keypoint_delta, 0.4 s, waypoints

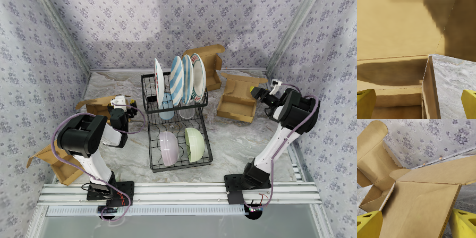R 407 751 624, -52 14 84, 73 58 36, 61. L -292 752 536, -18 20 96, 98 3 18, 79. Camera 852, -1 86 50, 100 1 0

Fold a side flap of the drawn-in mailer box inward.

R496476474486509484492452508 L470486494559501481548494528
